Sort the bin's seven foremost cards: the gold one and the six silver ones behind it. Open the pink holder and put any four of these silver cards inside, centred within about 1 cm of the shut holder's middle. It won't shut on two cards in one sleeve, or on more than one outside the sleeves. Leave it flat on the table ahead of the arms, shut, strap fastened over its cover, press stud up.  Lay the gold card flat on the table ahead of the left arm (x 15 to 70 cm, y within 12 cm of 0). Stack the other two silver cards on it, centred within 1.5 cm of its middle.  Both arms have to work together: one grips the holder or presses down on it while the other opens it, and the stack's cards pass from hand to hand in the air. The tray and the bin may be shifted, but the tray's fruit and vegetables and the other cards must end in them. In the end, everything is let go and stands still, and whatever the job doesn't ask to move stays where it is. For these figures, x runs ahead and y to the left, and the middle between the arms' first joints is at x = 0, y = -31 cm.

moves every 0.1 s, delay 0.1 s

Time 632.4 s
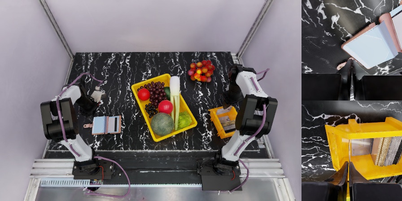C560 R600717366525596491525485404000 L418733357519598502584484449000

hold
hold
hold
hold
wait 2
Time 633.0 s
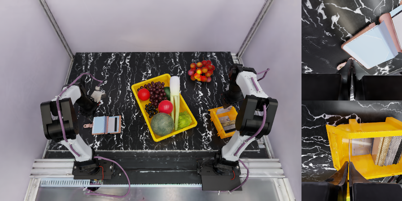C560 R600717366525596492525486404000 L418733357519598502584484449000

hold
R500493498502500501500
R501486496504500502500 L500501499
R502475494506500502500
R504468491507500502500
R505463485511499504500
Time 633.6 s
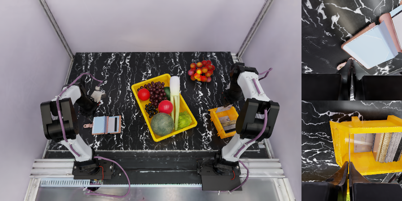C560 R599712367524597499525492403000 L418733357519598502584484449000

R507461478514499505500
R495465479515493506500
R481473481513488506500
R467491489506483506500
